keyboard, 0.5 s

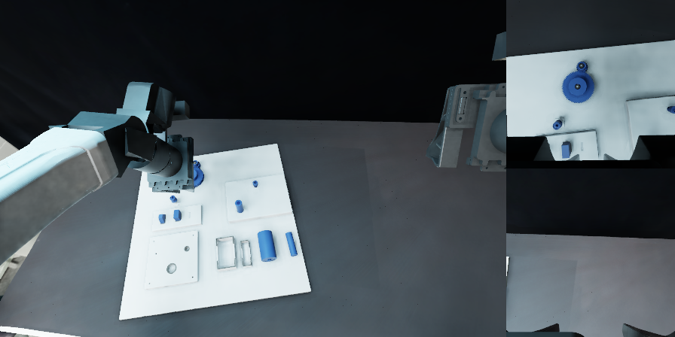R 280 328 232, 6 67 74, 100 0 -8, 73. L -186 451 264, -1 90 43, 100 0 2, 28. Camera 561, -8 82 56, 100 9 0

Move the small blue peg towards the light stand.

L> d64 f1 w22 e17 j1
